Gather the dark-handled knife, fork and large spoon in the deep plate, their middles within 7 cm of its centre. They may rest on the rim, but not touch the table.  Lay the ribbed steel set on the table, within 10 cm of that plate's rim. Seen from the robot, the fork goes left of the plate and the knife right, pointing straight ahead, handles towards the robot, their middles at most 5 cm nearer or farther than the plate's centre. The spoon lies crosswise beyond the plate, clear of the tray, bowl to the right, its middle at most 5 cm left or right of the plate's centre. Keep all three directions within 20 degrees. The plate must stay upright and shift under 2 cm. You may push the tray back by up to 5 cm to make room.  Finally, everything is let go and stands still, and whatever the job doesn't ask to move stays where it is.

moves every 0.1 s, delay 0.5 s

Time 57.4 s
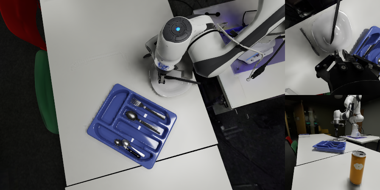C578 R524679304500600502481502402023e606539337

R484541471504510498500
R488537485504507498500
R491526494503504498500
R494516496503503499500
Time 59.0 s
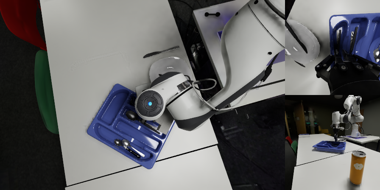C578 R513693273505599509452510413023e591556316

R501498501
R501498501
R501498501
R501498501
R501498501
R501498501
R501498501
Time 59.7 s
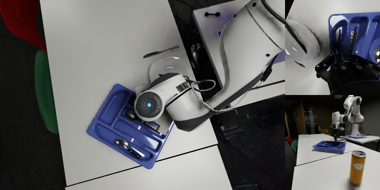C578 R513693273505599509452510413023e591556315

R501499501
R501499501
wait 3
R501507503500503500500
R500513505500506500500
R499521504500506500500
R498527502500505500500
R496530499499504501500
R494530496498503501500
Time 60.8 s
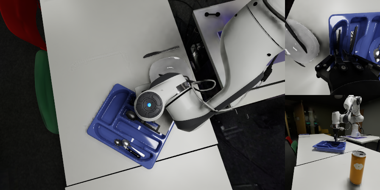C578 R513693273505599509452511413023e591556315

R494526495498502501500
R493521494498502501500
R493517493
R493515493497501501500
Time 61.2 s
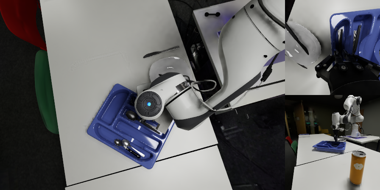C578 R514697275507599511448513416023e590558315

R493514493497501501500
R493513493497501501500
R494512493
R494511493
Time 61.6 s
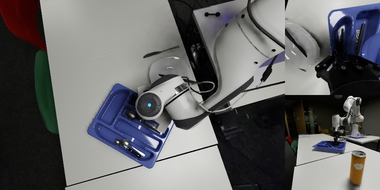C578 R515701276507599511447513416023e589560313

R494510493
R494510493
R494510493
R494509493
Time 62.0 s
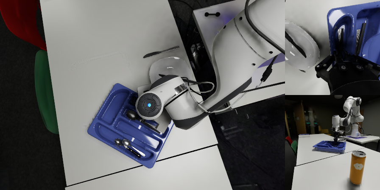C578 R515702276506599511447513416023e588560313

R495506494
R496503496
R497500498
R499498499
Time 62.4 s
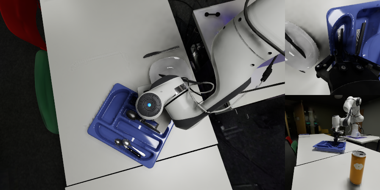C578 R514703275506599510446512416023e588561313

hold
hold
hold
hold
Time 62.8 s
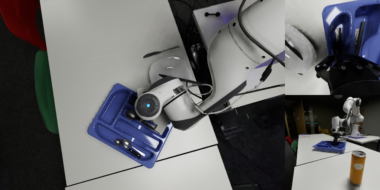C578 R513705274506599509446510417023e587563312

hold
hold
hold
hold
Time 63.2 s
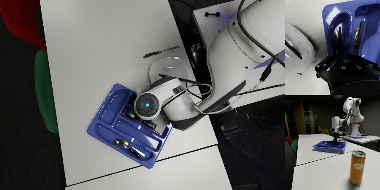C578 R513705274506599508446510416023e587563312

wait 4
R501500501501500500478
R501500501501500500478
R501500501501500500480
R500500502501500500490
R500500502501500500491
R500500503501500500491
R500499502501500500491
R500499502
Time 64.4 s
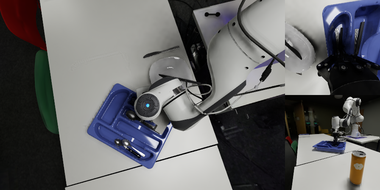C578 R513705273506600508447510416010e587563312

R500499502
R499499502
R499500502
hold
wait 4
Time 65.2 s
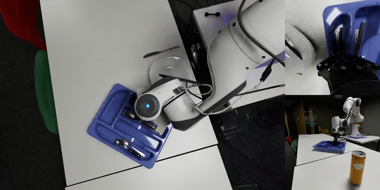C578 R513705274506599509447511416010e587563312

R499492500
R499485499
R500467499
R501451499
R511438512499500499491
R522431525498499498491
R541444546497495496491
R556460562495491494491
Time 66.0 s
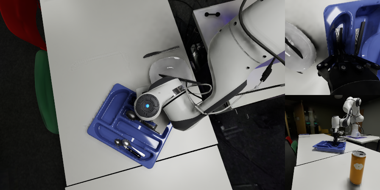C578 R513703274506599510447511416010e588561313

R567478573494488492491
R571489578493486490491
R570496576493485490491
R568498572492485491491
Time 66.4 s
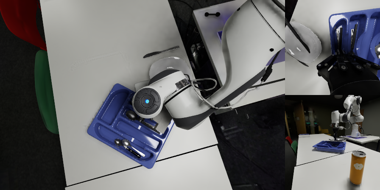C578 R514686278507599509448512416010e594552320

R562505563492486492491
R555510555492488494491
R542519540492491496491
R531526528493493498491
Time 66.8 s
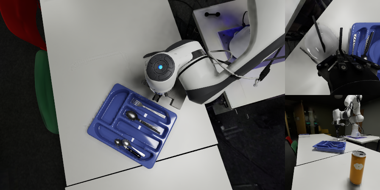C578 R532681300517598509460515410010e603541332

R518528515494495500491
R509529507496497501491
R500527502497498501491
R495525499497499502491
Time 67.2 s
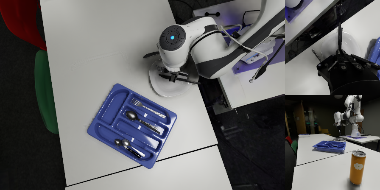C578 R548684318526596508473515405010e609536340

R493521497497500502491
R493518496497500502491
R493515496497500502491
R492512495497500502491
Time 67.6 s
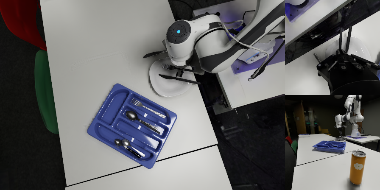C578 R554691323528596506477513404010e608537340

R493510496497500502491
R494509497498500502491
R494507497498500502491
R494506497497500502491
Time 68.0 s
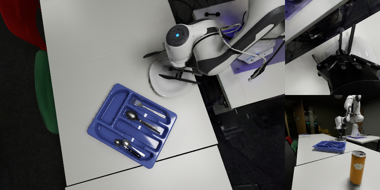C578 R555696323528596506477513403010e604539338

R494505497497500502491
R493504496497500502491
R493504497497500502491
R493504496497500502491
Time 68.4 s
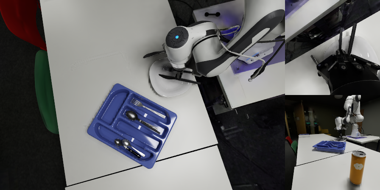C578 R555698323528596506477513403010e603539337

R495503497
R496502499
R498501499
hold
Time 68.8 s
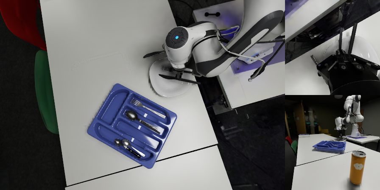C578 R555698323527596506478512403010e603540337

hold
hold
hold
hold
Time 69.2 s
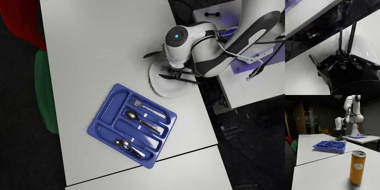C578 R553699323526596504477510403010e602540337

R500500500501500500514
R500499500501500500512
R500492500501500500512
R501484500
R496467494501501500500
R493450488
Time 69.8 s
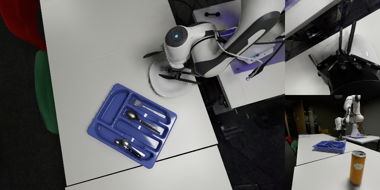C578 R553699322526596504477510403010e602540337

R477446469502504503500
R464449452503507506500
R454465438504510508500
R449481430506512509500
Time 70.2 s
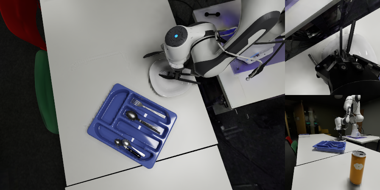C578 R552698322526597503478509403022e603539338

R446495428507513509500
R443505428508513509500
R443514433509512507500
R444520438509511506500
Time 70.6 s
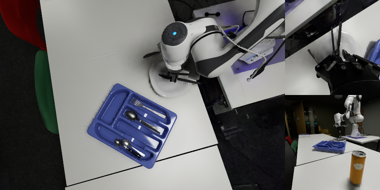C578 R542683310520598501472507404022e607538338

R454529452508509505500
R463535464507507503500
R476534481506505502500
R485529491505503501500
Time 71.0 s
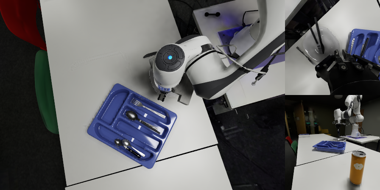C578 R527680287509600502460506408022e603542330

R491518498504502501500
R494508500503501501500
R495501500
R496499501
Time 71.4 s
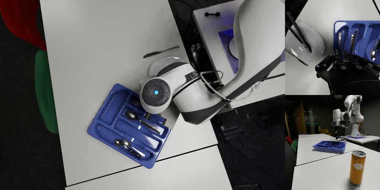C578 R515689274506600506453508412022e594552319

R497499501
R498500502
R499500502
R500501502
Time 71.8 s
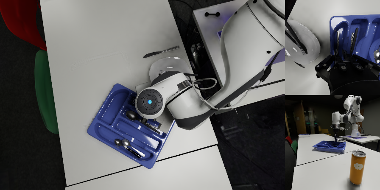C578 R514693273506600507453509412022e591556316

hold
hold
hold
hold
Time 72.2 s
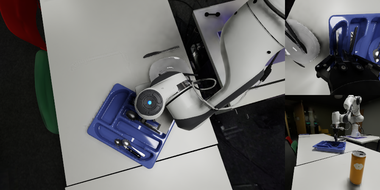C578 R513692273505600508452510413022e591556316

hold
hold
hold
hold
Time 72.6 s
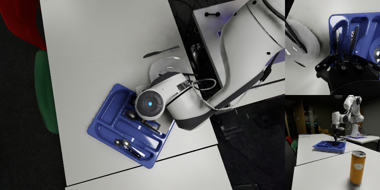C578 R513693273505599509452510413022e591556316

hold
hold
R499509503
R499519506500498500500
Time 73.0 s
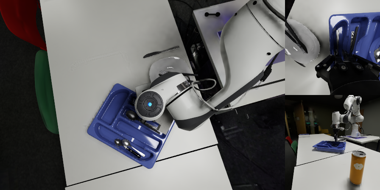C578 R513693273505599509452511413022e591557316

R498527506
R497531504
R496529501498497501500
R495525500498497501500
R494518498498498501500
R494513497497498501500
R495510497497498501500
R496508497497498501500
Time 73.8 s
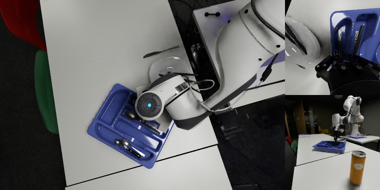C578 R514700275506599511452513413022e589559314

R496506497497498501500
R496506497497498501500
R497504497497498501500
R497504497497498501500
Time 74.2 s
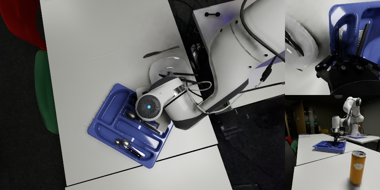C578 R514705276506599512453513413022e587562312

R497503497497498501500
R497503497497498501500
R498503498497499500500
R500502499
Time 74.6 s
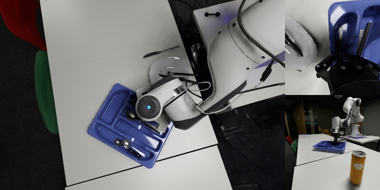C578 R514706276506599512453513413022e587563312

R501502499
R501502499
R502502499
R502502499499501500479
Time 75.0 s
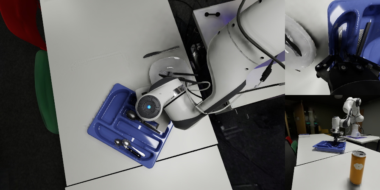C578 R513706275505599511454512412022e586563312

R502502499499501500479
R502502499499501500481
R503502500500500499491
R503502501500500499494
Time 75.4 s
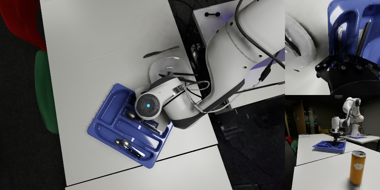C578 R513706275505599510455511412022e586563313

R503502501500500499494
R503502501500500499494
R503501501
R503501501
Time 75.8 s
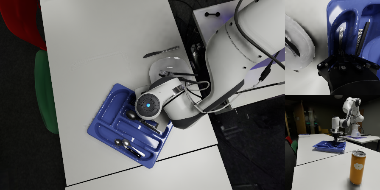C578 R512706275504599509454510412007e586563313

R503501501
R503501501
R503494501
R503486501
R503467501
R503449501
R516428504500497500494
R529415508501494500494
R556425516501485500494
R578441523502477501494
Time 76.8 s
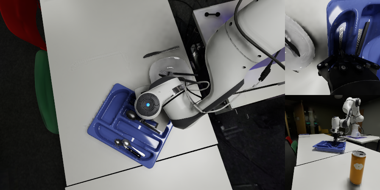C578 R512705275505599509454510412007e587561314

R594466528502470501494
R600483530501466501494
R589503527500468502494
R576516525499471503494
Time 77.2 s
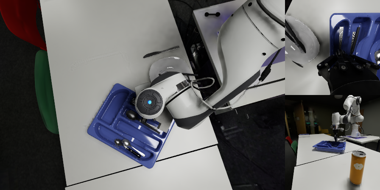C578 R516689274505600508459509409007e594553318

R550526519499479503494
R529531513499486503494
R510528507500492503494
R499526502500495503494
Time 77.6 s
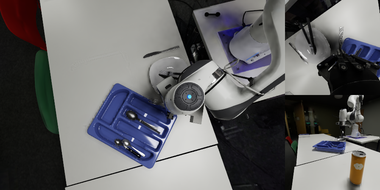C578 R543685279504599511488511401007e606542326

R493522498500497502494
R490519495
R489513495
R488509494
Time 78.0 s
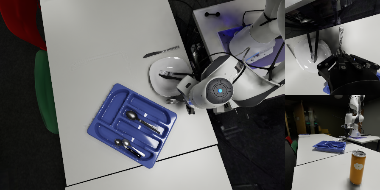C578 R557695284502599510505510401007e609540327

R488506494
R489504494
R490502496
R492501497
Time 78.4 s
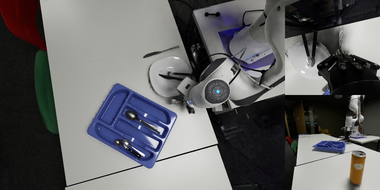C578 R558703285502599510507510401007e605544322

R492499497
R491497497
R491496497
R491495497
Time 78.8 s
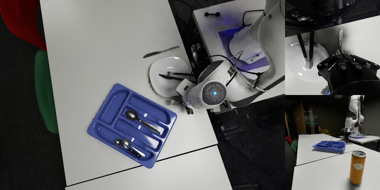C578 R558706284502599510507510401007e603545321

R491495497
R491495497
R492496497
R494496498
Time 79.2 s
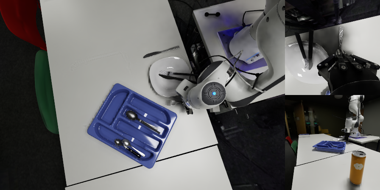C578 R558706284501599510507510401007e603546320

R496497499
R499498500
hold
R502499500
R502499500
R502499501
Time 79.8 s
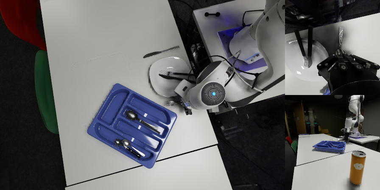C578 R556705284500599510508510401007e603546320

hold
hold
hold
hold
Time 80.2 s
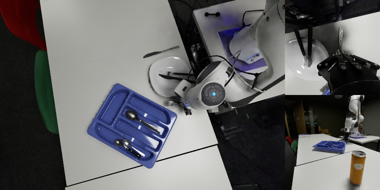C578 R556705283499599510508510401007e603546320

hold
hold
hold
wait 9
R500501499500500500514
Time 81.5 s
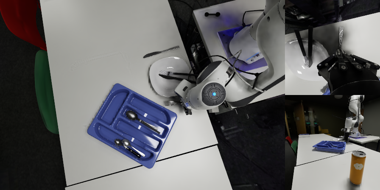C578 R556705284500599510508510401007e603546320

R500501499500500500512
R500493499500500500511
R500485499
R499465499
R498448498
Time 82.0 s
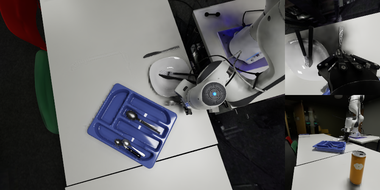C578 R556705284500599510508510401011e603545320

R480439489499505500500
R462436481497509500500
R439452470495518500509
R423471462494525500509
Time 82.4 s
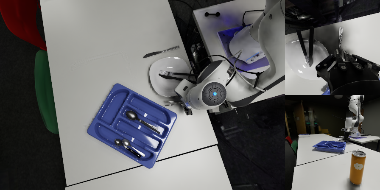C578 R555701284500599511507511401018e606543324

R413492456494530500507
R409508452495532499500
R412523451496530499500
R416532452496527499500
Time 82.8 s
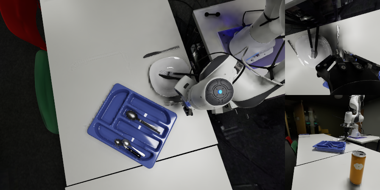C578 R548684280499600509500509400020e610539328

R432542459497521499500
R446547466497516499500
R464545475498510498500
R478540482499506498500
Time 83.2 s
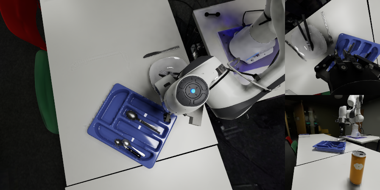C578 R524677270499600503470503405027e603544325

R486529487499503499500
R491519489498502499500
R494513491
R495510491498502499500
